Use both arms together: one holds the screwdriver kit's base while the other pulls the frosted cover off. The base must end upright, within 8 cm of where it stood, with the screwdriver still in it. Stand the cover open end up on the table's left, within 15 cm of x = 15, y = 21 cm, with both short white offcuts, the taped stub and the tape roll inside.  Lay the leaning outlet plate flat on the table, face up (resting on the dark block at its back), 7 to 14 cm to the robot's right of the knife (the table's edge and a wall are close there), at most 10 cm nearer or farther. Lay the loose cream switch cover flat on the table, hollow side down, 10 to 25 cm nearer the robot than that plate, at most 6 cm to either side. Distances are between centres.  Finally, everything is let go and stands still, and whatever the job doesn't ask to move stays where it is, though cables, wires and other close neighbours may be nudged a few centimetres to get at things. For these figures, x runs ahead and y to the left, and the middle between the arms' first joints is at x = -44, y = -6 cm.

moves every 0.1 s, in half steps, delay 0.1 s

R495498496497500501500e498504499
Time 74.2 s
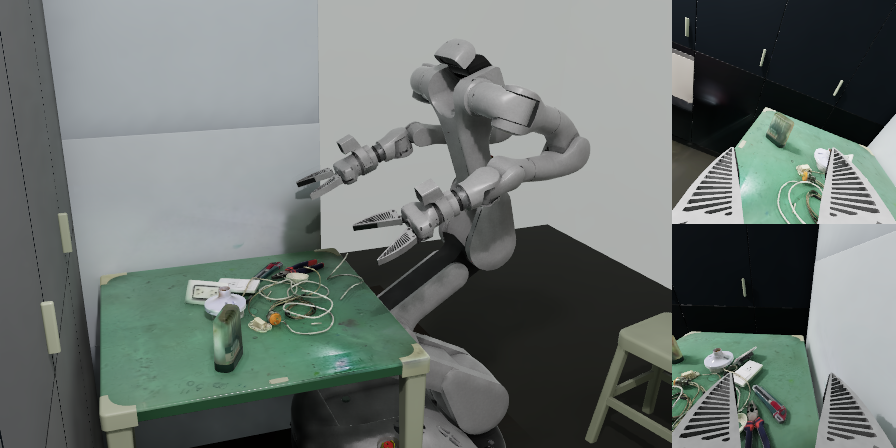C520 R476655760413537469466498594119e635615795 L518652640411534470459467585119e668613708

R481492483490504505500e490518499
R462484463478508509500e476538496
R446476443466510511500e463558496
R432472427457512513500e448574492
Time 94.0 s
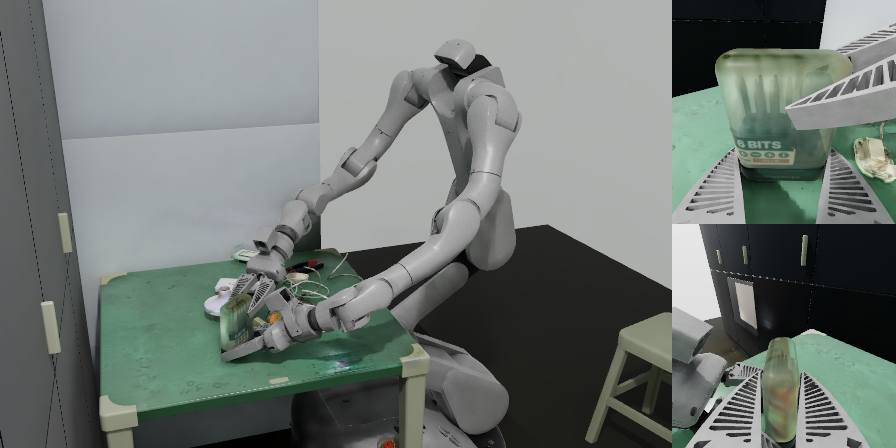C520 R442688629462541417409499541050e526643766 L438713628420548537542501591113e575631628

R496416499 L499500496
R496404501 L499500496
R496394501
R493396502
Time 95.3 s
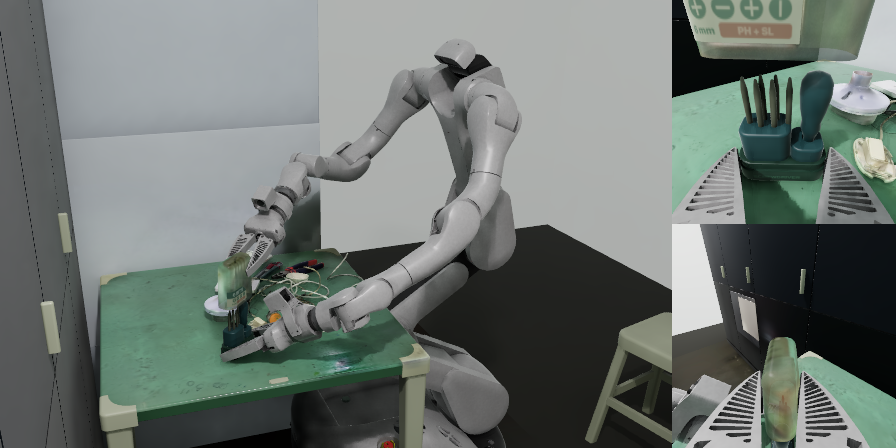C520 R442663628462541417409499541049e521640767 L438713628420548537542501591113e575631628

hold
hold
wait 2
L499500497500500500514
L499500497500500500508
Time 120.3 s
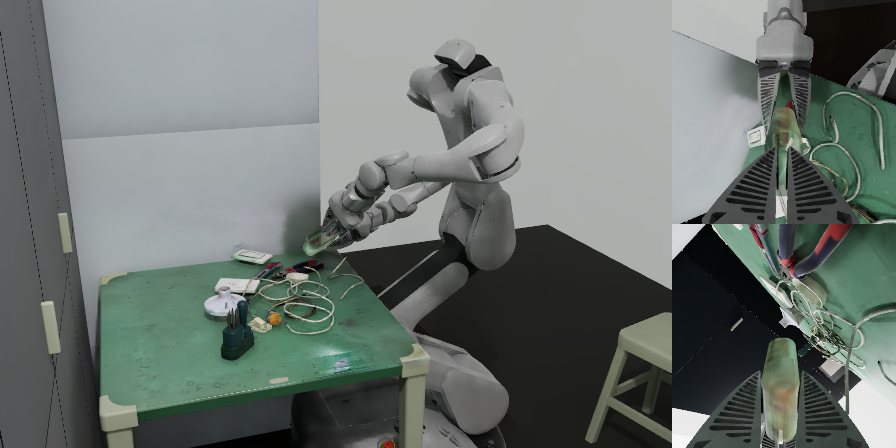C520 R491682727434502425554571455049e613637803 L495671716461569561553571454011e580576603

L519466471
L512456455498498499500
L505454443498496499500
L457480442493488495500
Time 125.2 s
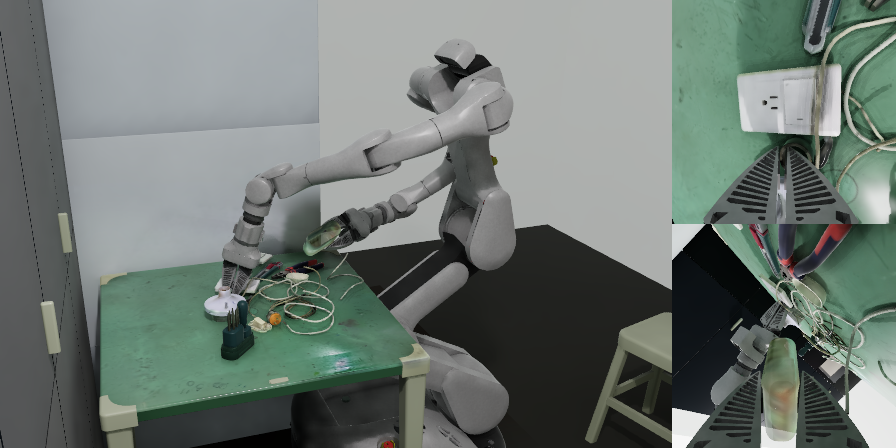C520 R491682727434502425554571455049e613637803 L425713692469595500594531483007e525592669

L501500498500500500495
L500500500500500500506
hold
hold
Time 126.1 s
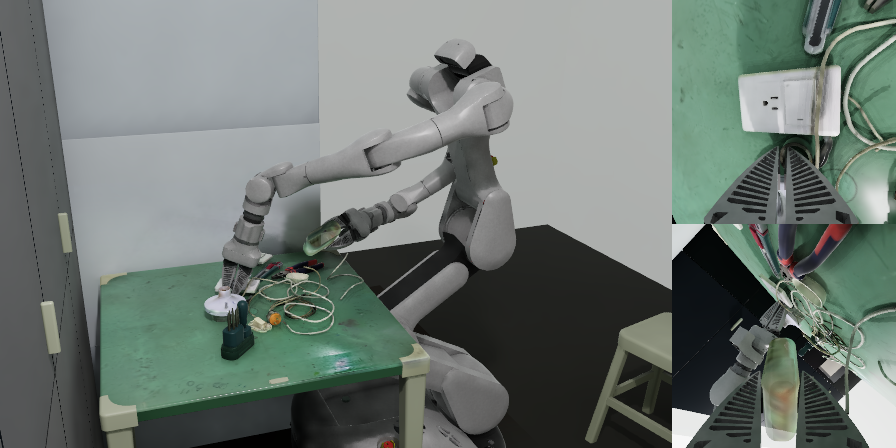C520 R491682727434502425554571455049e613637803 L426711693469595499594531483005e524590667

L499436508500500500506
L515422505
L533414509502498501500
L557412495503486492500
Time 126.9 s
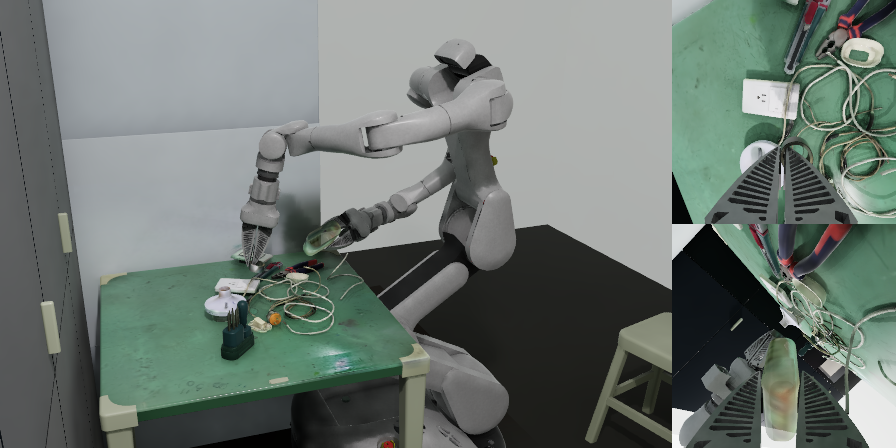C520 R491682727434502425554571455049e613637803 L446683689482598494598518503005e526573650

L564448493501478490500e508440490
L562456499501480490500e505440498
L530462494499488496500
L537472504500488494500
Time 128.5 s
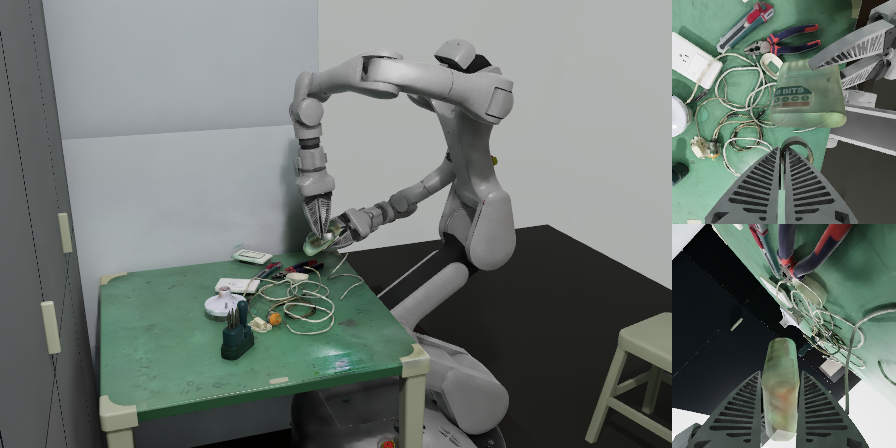C520 R491682727434502425554571455049e613637803 L491668699511599494589493545005e530542661

L496506530500498500500
L497508533e498488552
L502506524e504480548
L489498526
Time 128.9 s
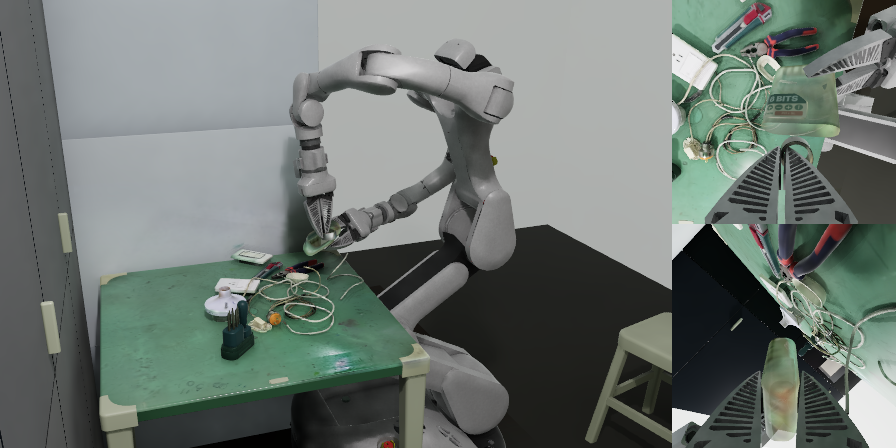C520 R491682727434502425554571455049e613637803 L491670704512599493588492546005e530541667

L490500522
L493504519e504490537
L497504516e506484542
L491498520
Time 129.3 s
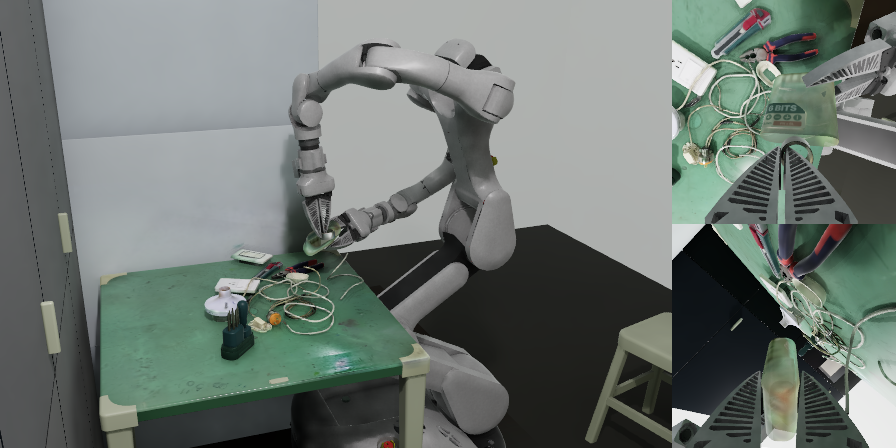C520 R491682727434502425554571455049e613637803 L490671706512599493588493547005e530539673

L493498519
L497502516
L497504514e508490537
L501502509e510488533
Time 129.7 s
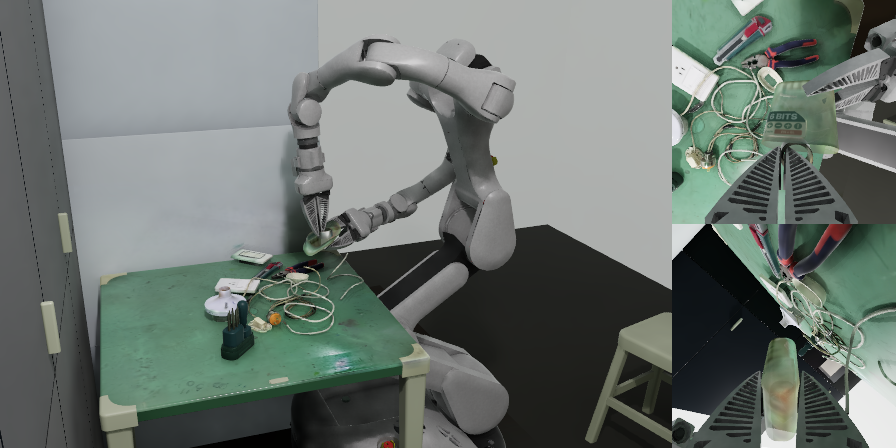C520 R491682727434502425554571455049e613637803 L490672708512599493588492547005e531538677

L494492511
L499496508
L502500507
L502500505
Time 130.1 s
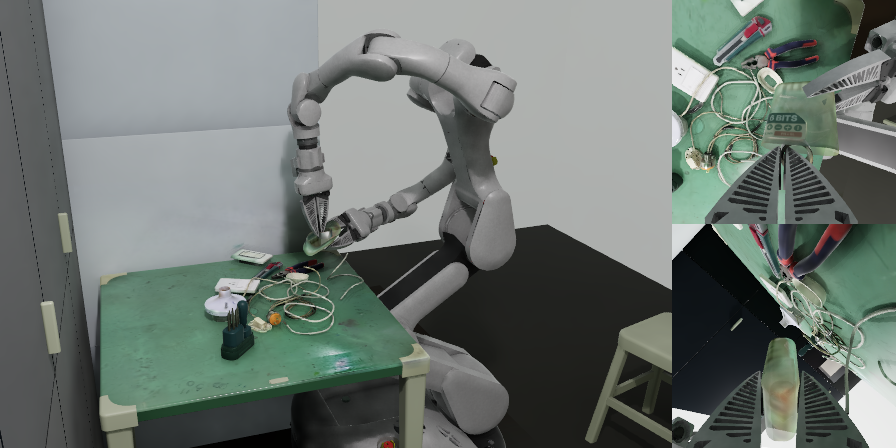C520 R491682727434502425554571455049e613637803 L489671709511599493588493546005e532536680

L501500504
hold
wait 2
L500500500501500498514
L500500500500500500509
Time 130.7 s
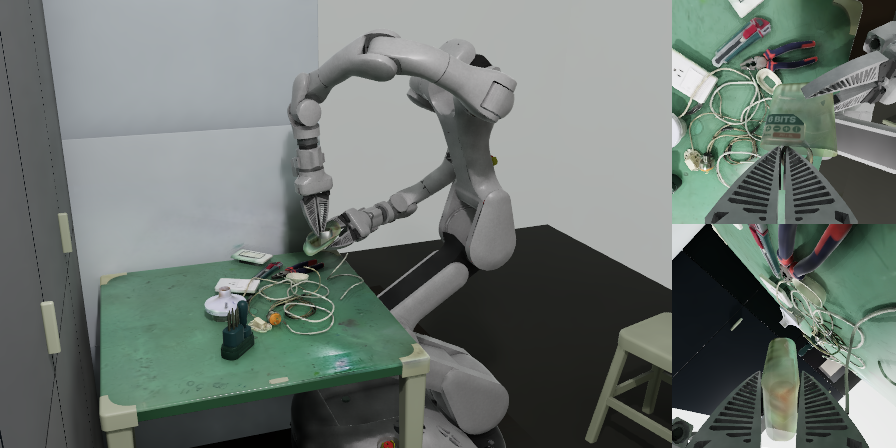C520 R491682727434502425554571455049e613637803 L489671710512599494588492546008e532536680

L497500497
hold
hold
hold
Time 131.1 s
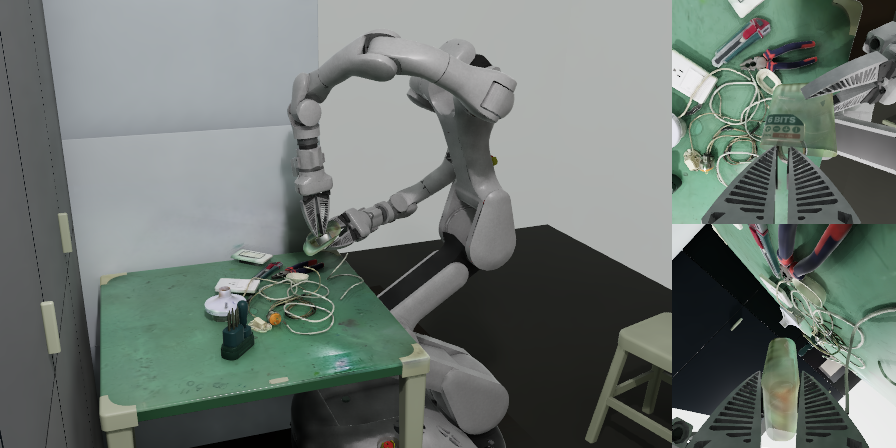C520 R491682727434502425554571455049e613637803 L489671709511599494588493546013e532536680

L500494500
L500488500
L497474497
L496460492e518472515
L493450476e525460507
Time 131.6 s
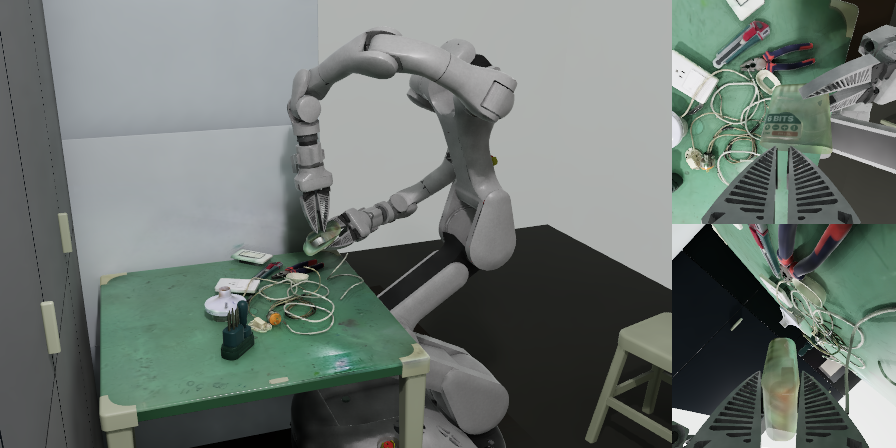C520 R491682727434502425554571455049e613637803 L489667709512599494588492546013e533533680

L490444467499504502500
L455480454496520505500
L424520450495532509500
L416544456497536508500
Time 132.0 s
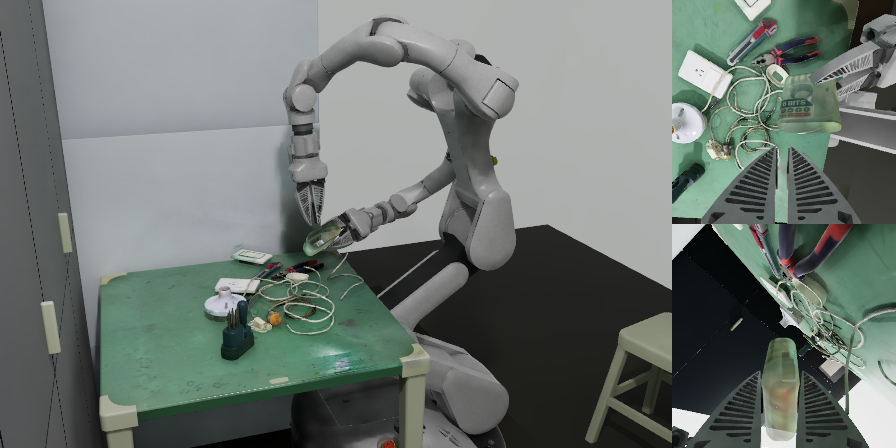C520 R491682727434502425554571455049e613637803 L481662700507599490594497535013e535531680

L417548458497536508500
L417550460497538508500e472550482
L417550460497538508500e470554477
L422558464498536506500
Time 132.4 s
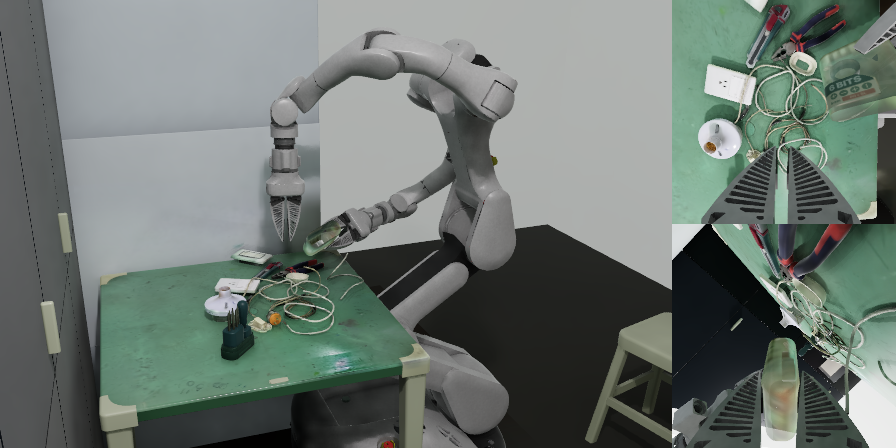C520 R491682727434502425554571455049e613637803 L463671691498599486600503508013e531539679

L420562468496538505500
L428576487497538508500
L435588503497538508500e475586500
L445592517498534506500e477592505
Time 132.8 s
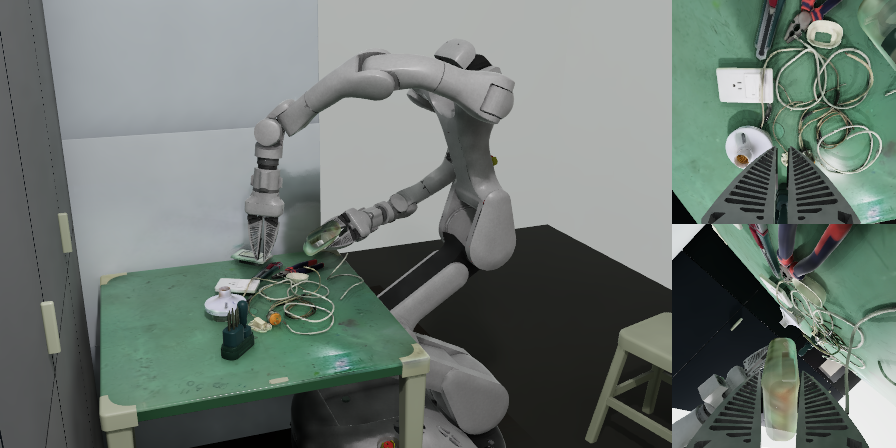C520 R491682727434502425554571455049e613637803 L446684686487598484598509480013e526552679

L459594526499528504500
L477572524499520502500
L485548518499514502500
L491522507499508502500
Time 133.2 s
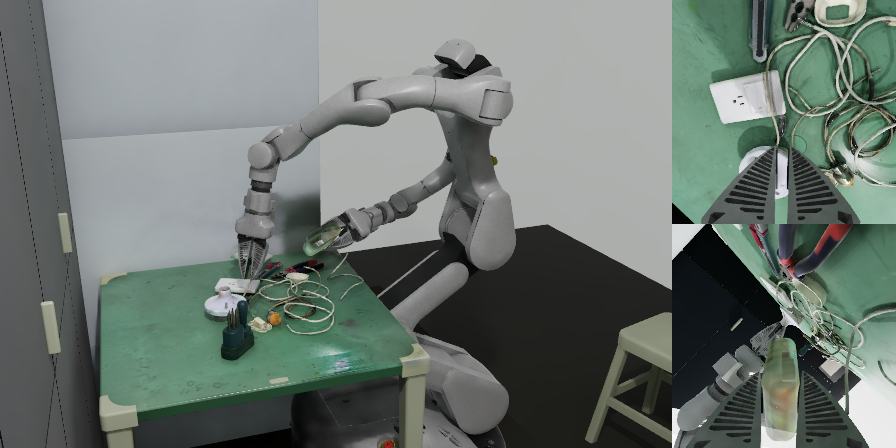C520 R491682727434502425554571455049e613637803 L440697689483598485593511466013e523565681

L496510505e498512493
L497502501e499506491
L503506497
L503504497
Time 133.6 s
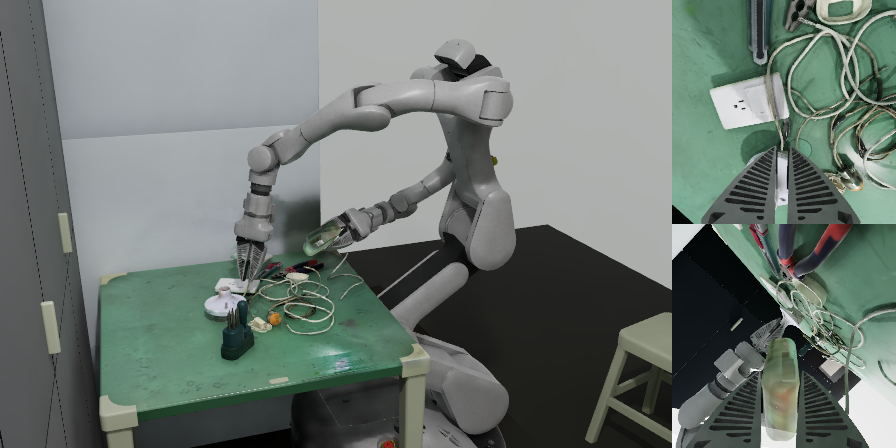C520 R491682727434502425554571455049e613637803 L439698690482597486593512464013e523567681

hold
hold
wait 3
L511516512500504500495
L524532523500508500495
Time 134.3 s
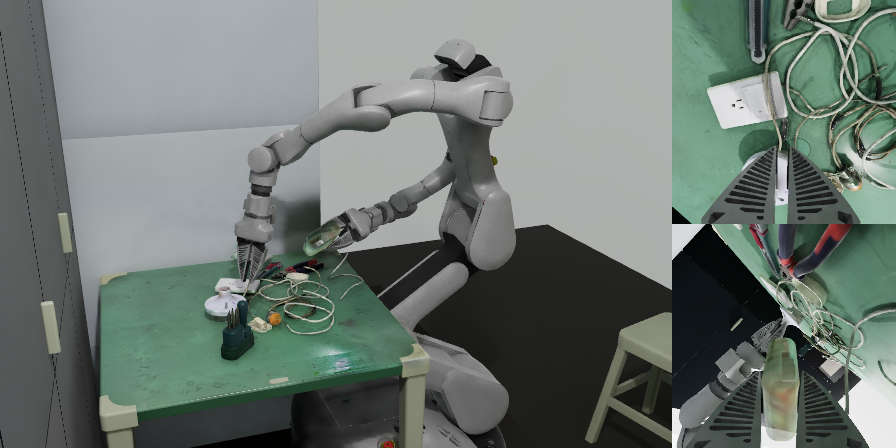C520 R491682727434502425554571455049e613637803 L440699690482597486593512464010e523568681

L522540516498508499500
L509538503
L496530501e498536495
L491524501e499536496
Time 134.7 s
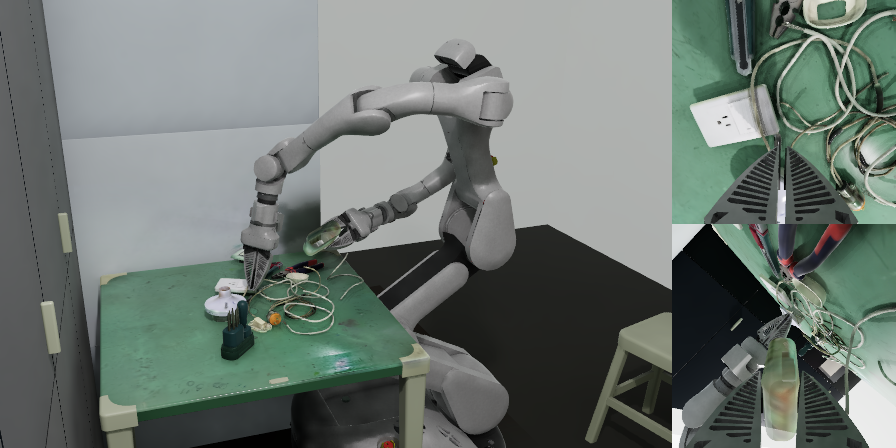C520 R491682727434502425554571455049e613637803 L442706694481597486591512460006e523571681

L496530492
L493528495
L494518500501502498516
L493508502501502498516
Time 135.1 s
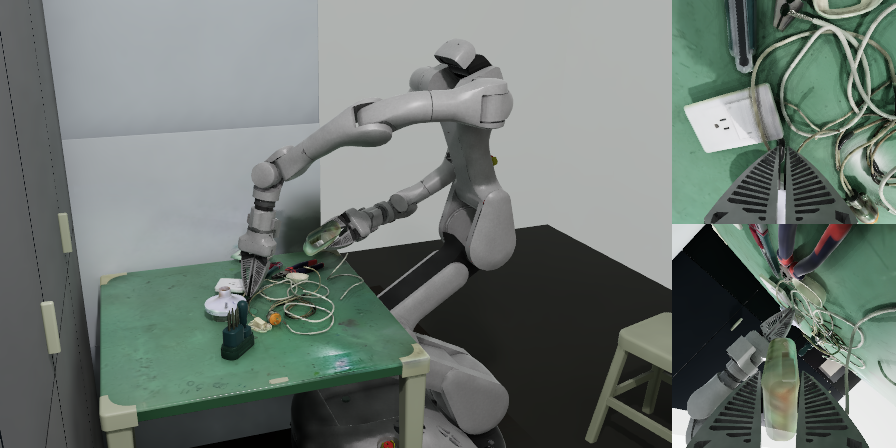C520 R491682727434502425554571455049e613637803 L441711693482597486591511461012e523577682

L494502500498500499510
hold
L499516497e501518498
L494528492e504536501
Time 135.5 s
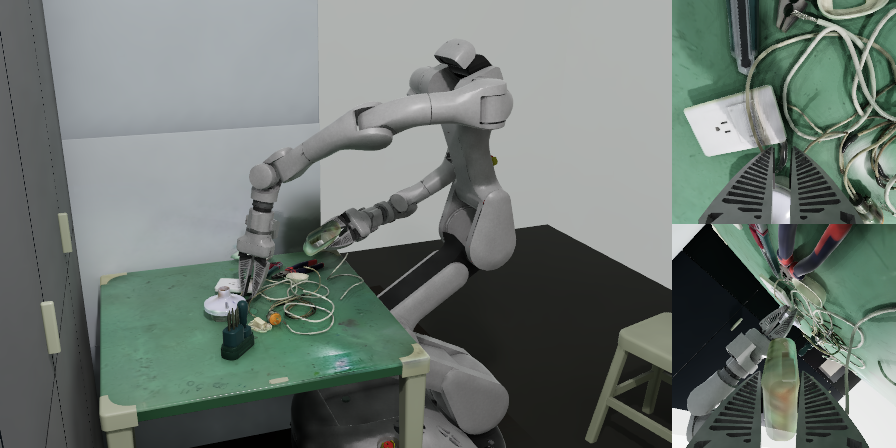C520 R491682727434502425554571455049e613637803 L439711693482597486591511460021e524581684

L503528491
L506514496
hold
hold
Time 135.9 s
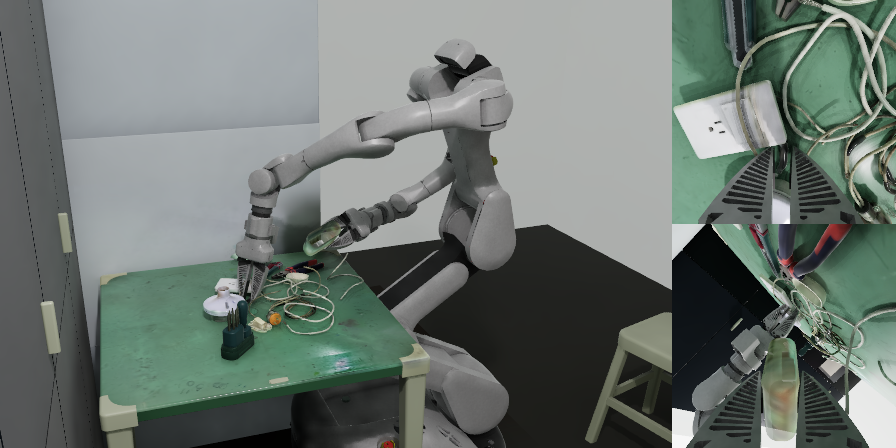C520 R491682727434502425554571455049e613637803 L439714692482597486592511461021e524584684

hold
L502502501
hold
L502504501500502500495
L502504501500502500495
L502502501500502500492
L497496501500500500493e501506503
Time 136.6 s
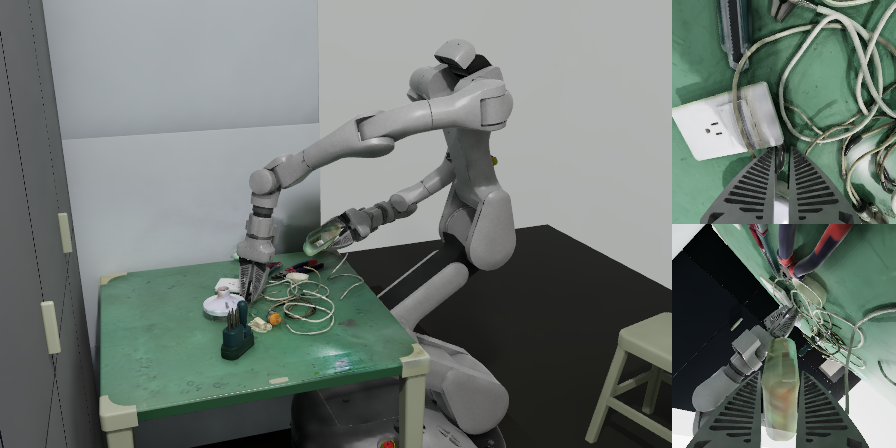C520 R491682727434502425554571455049e613637803 L440715692483597486591510461015e524584683

L497496501500500500494
L499498497499500502495
L499498496499500502495
L497496497500500500495e502508505
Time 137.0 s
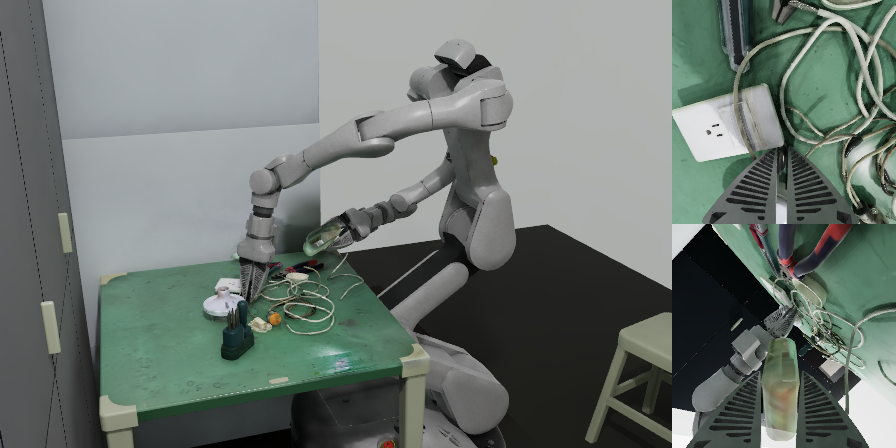C520 R491682727434502425554571455049e613637803 L440715693482597486591511461010e524583683

L496496499500500500506e503510510
L498498499
Le501510503
Le502510505
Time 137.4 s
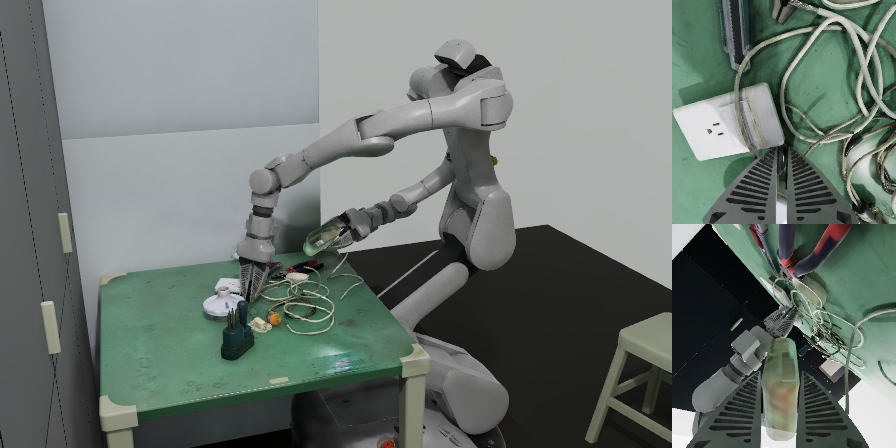C520 R491682727434502425554571455049e613637803 L440714693482597486591511461010e524583683

Le502512505
Le502510505
Le501512503
Le501512503
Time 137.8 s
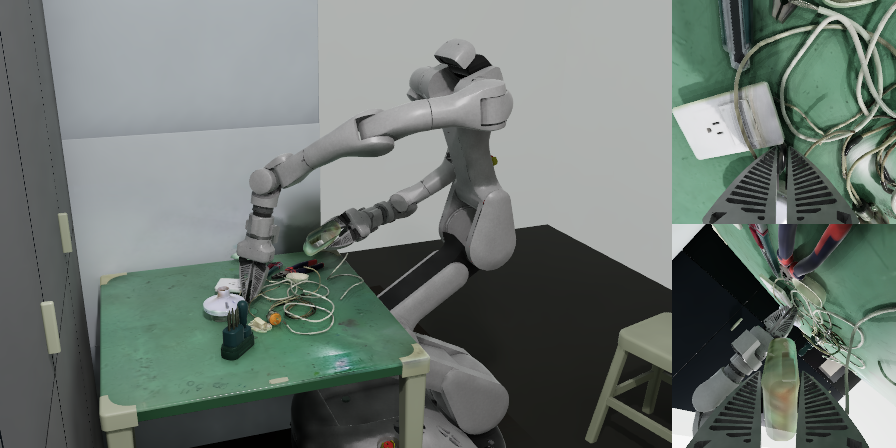C520 R491682727434502425554571455049e613637803 L440714693482597486591511461010e524583683

Le501512503
Le503512503
Le503512503
Le501512503
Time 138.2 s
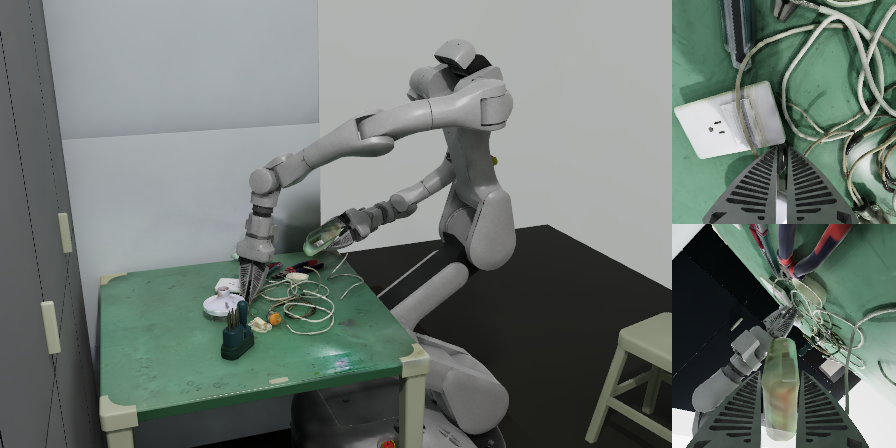C520 R491682727434502425554571455049e613637803 L440714692482597486591511461010e524583683

Le501512503
Le502512505
Le502510505
Le502510505
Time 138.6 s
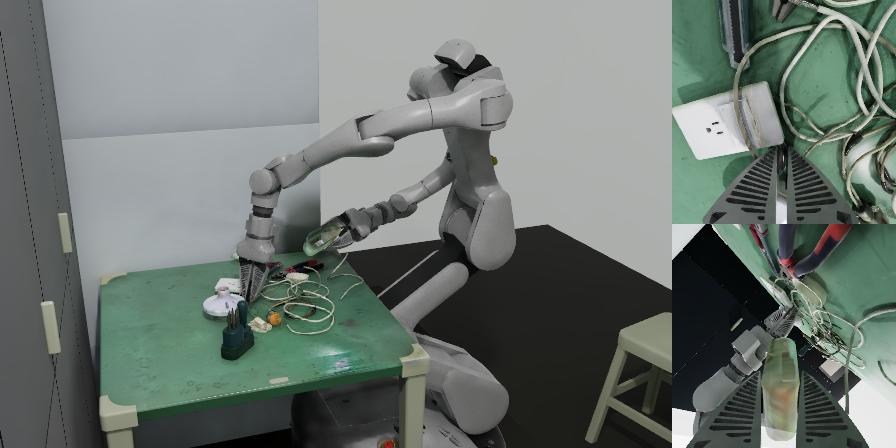C520 R491682727434502425554571455049e613637803 L440714692483597486591511461010e524583683

Le501510503
Le501510503
Le501512503
Le501512503
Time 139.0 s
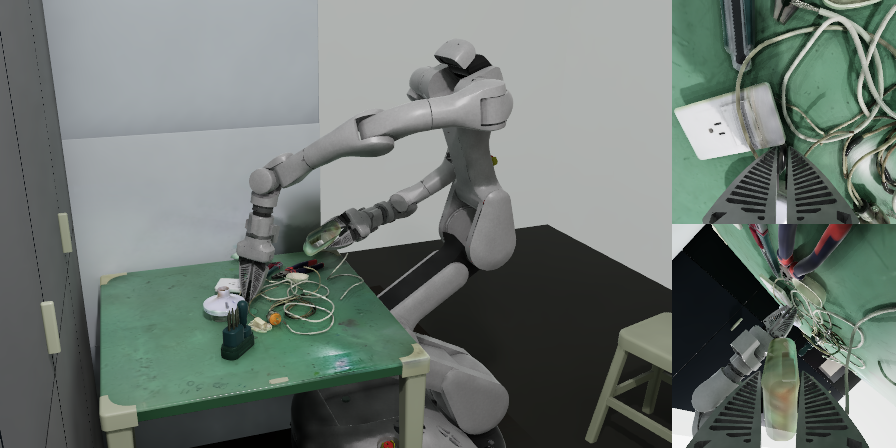C520 R491682727434502425554571455049e613637803 L440714692482597486591511461010e523582682

Le501512503
Le501512503
Le503512503
Le502512505
L519496494
L537492492
L528458487
L511426487
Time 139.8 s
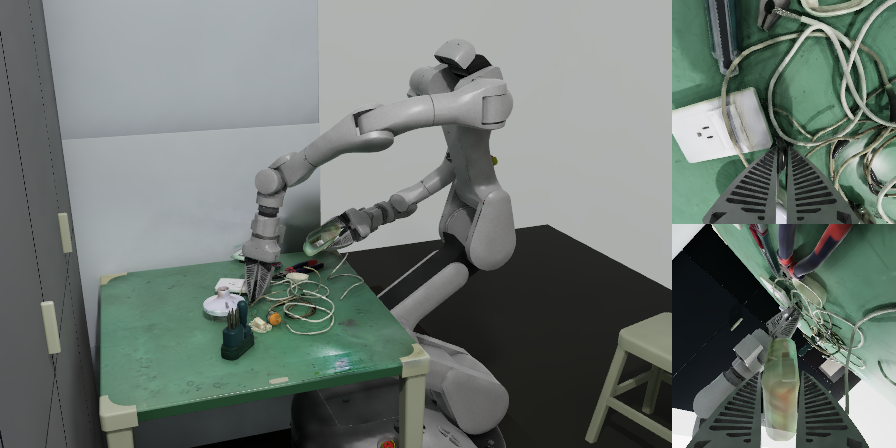C520 R491682727434502425554571455049e613637803 L446712691483598486591510460010e523575675

L505404493505504504500
L513400494509506505500e514412414
L531404492518512510500e533408372
L550414484524518515500
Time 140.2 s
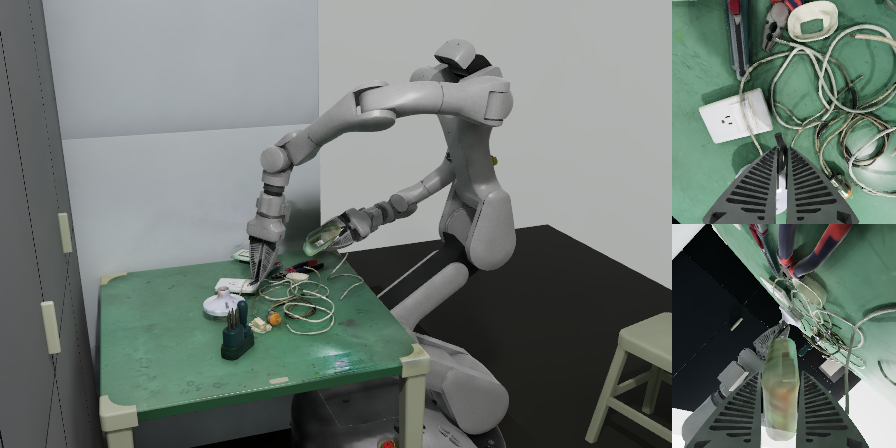C520 R491682727434502425554571455049e613637803 L450694692479598494588516456010e527559659

L558414486530520517500
L556416490533520516500
L562424499533520516500
L568432507531520515500
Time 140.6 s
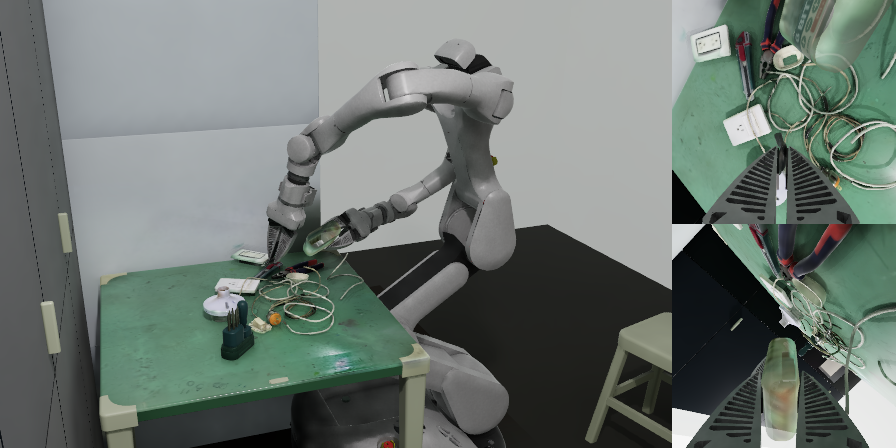C520 R491682727434502425554571455049e613637803 L462679691469593519578536449010e541548633

L568446518529518514500
L562456524527516514500e588516419
L551468522522514510500e571524436
L555478526521512507500
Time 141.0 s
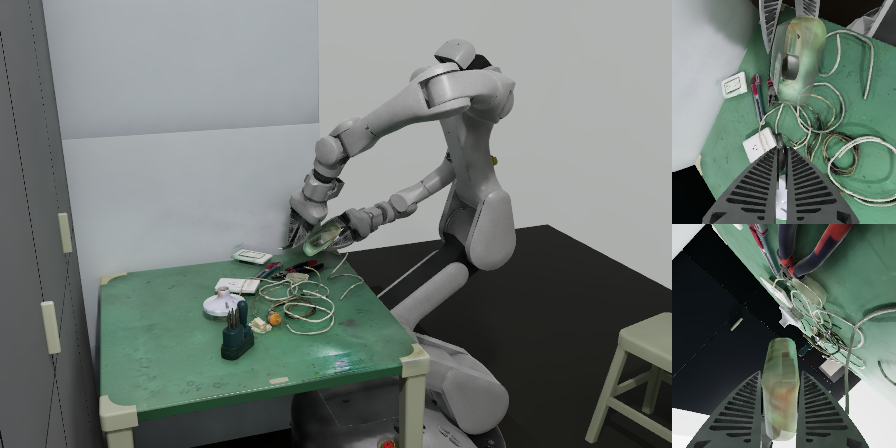C520 R491682727434502425554571455049e613637803 L474670695465585539568552447010e557548617

L563484531522514510500
L563482533522514510500
L562484535522514510500
L559484538522514510500
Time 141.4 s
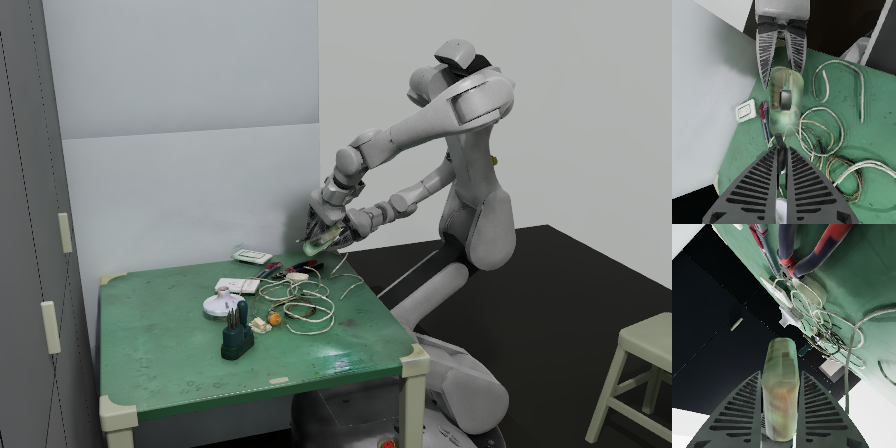C520 R491682727434502425554571455049e613637803 L487668701464576554558563449010e569553609

L557486537520512509500
L534492523513506505500e533528484
L517506525508502501500e504520495
L509518529
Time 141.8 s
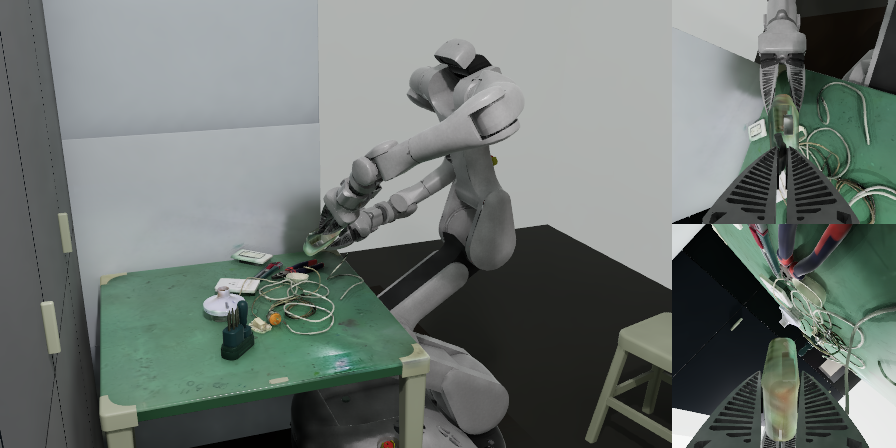C520 R491682727434502425554571455049e613637803 L493667706464569562553570452010e575558606

L508520531502504501500
L505512523
L500510517
L495510513
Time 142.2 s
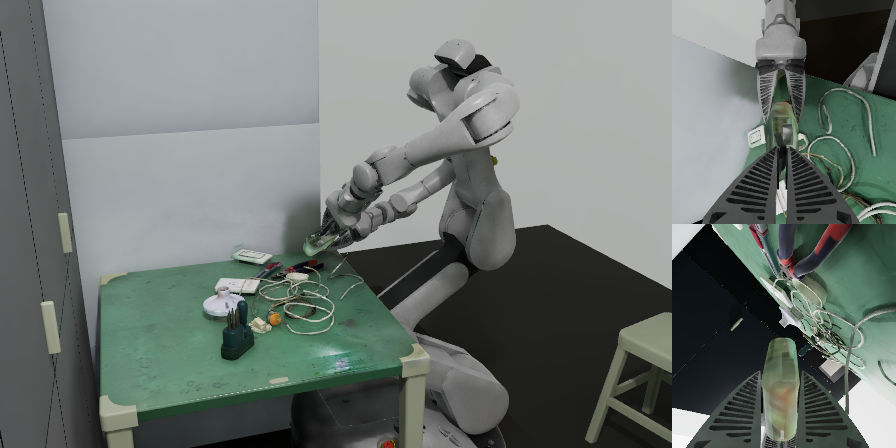C520 R491682727434502425554571455049e613637803 L494670711465569564552571452010e571559606

L497510514
L498508512
L497508509
L499508510
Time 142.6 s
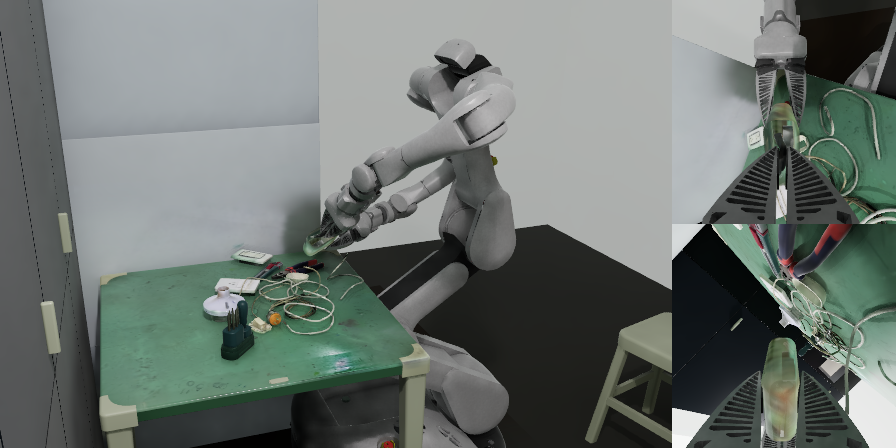C520 R491682727434502425554571455049e613637803 L494671713465569564551571452010e569560607

L497508509
L497504508
L499502504
hold
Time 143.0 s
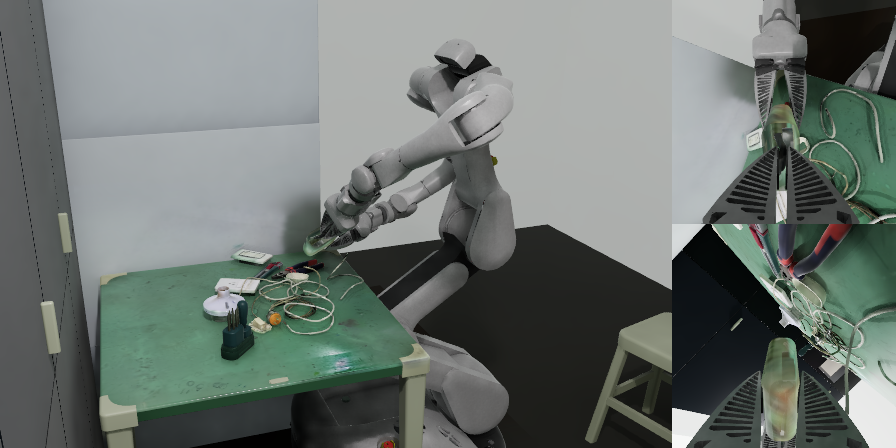C520 R491682727434502425554571455049e613637803 L494673714465569564551571452010e567561608

hold
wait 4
L500500500502500501514
L500500500502500501507
hold
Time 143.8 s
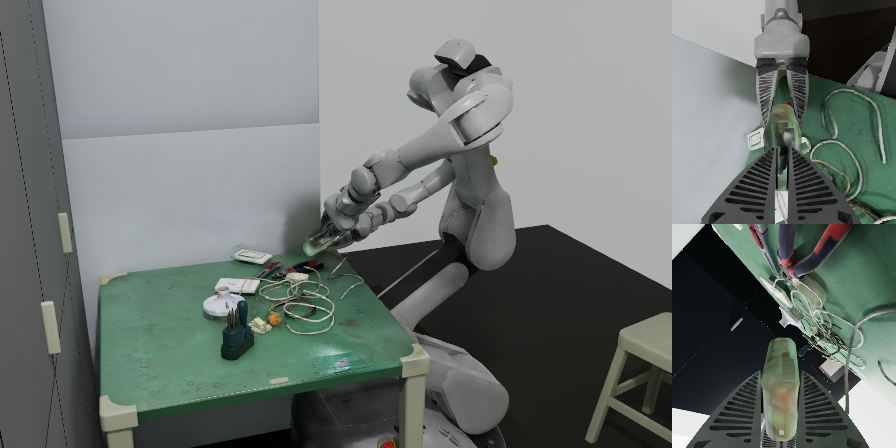C520 R491682727434502425554571455049e613637803 L493672714465568564552571453018e567561608

hold
hold
hold
L503486484504504495500
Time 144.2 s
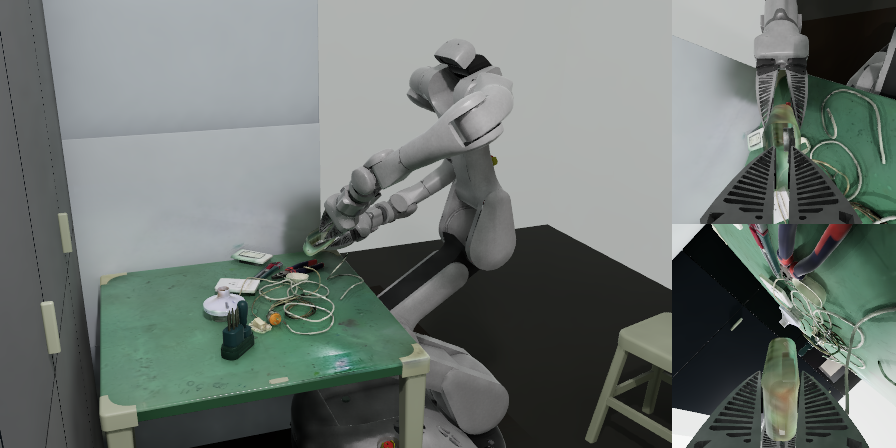C520 R491682727434502425554571455049e613637803 L494672714465568564551571453017e567560608

L509472467507508492500
L493464472510512489500
L481462489515514488500
L477476511512514489500
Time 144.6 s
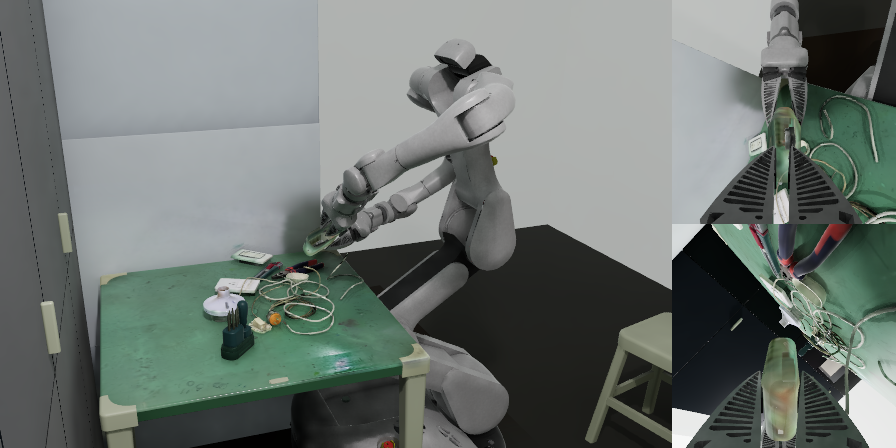C520 R491682727434502425554571455049e613637803 L493666710475565572553571454017e566559609

L480494527510512491500
L487508531505506493500
L494518528
L496516524e488518504
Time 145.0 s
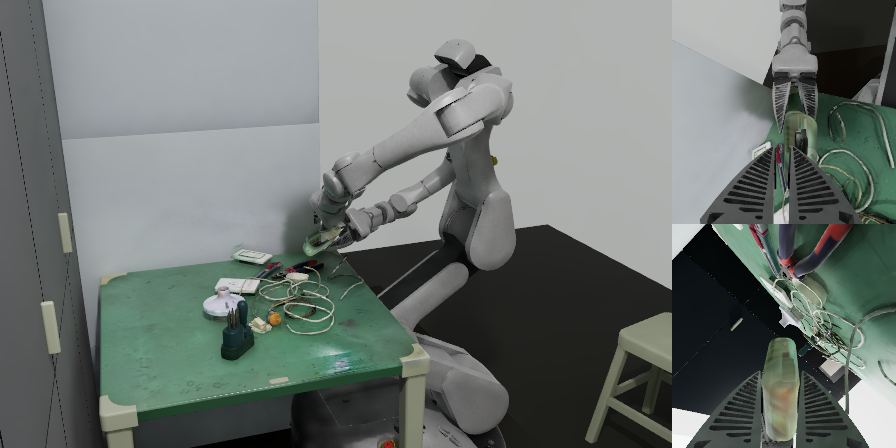C520 R491682727434502425554571455049e613637803 L491667715482563575554570454017e558560613

L495508513e496514501
L501512509
L499510508
L497510509
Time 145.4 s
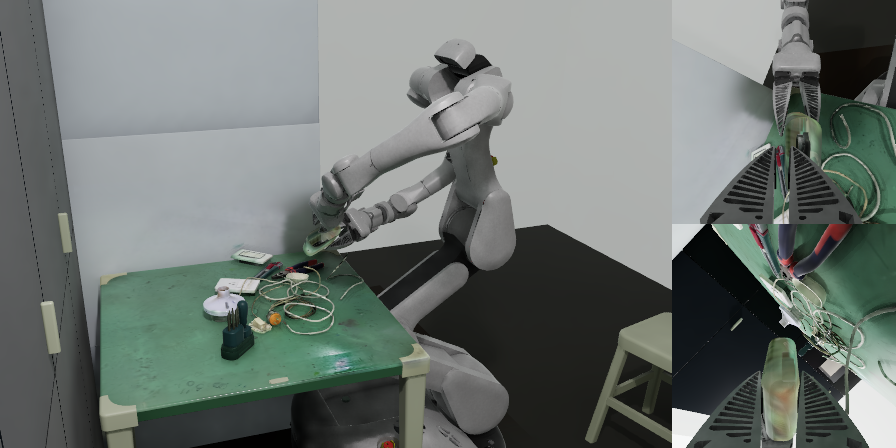C520 R491682727434502425554571455049e613637803 L490668717482563575554570454017e556562613

L496508511
L494506511
L494506511
L495506509
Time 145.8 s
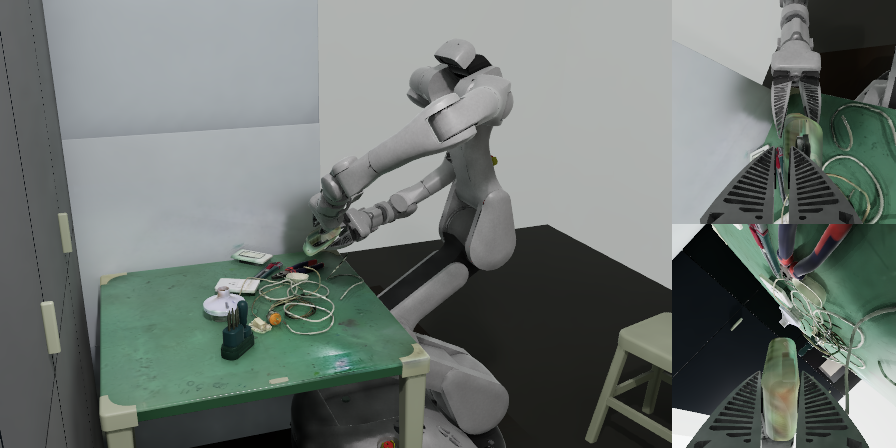C520 R491682727434502425554571455049e613637803 L490670719482563575554570454017e555562614

L496502505
hold
L496498501501500503494
L496498501501500503494
